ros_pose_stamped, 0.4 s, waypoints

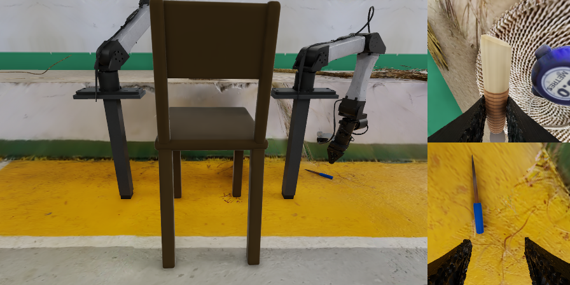R 168 -572 73, 13 10 -99, 78 -63 4, 62. L 493 -26 463, 41 -28 -87, -75 43 -49, 24. Camera -830 5 585, 92 -3 -39, -3 -100 1
right_pose: {position: {x: 0.1676, y: -0.5721, z: 0.0735}, orientation: {x: -0.898, y: -0.431, z: -0.082, w: 0.019}}
right_gripper: {position: 0.0617}
left_pose: {position: {x: 0.4932, y: -0.0264, z: 0.4634}, orientation: {x: -0.480, y: 0.839, z: -0.229, w: 0.113}}
left_gripper: {position: 0.0235}

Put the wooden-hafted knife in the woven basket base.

right_pose: {position: {x: 0.1475, y: -0.5427, z: 0.0559}, orientation: {x: -0.895, y: -0.438, z: -0.070, w: 0.057}}
right_gripper: {position: 0.0606}
left_pose: {position: {x: 0.4997, y: -0.0280, z: 0.4681}, orientation: {x: -0.481, y: 0.836, z: -0.234, w: 0.123}}
left_gripper: {position: 0.0000}
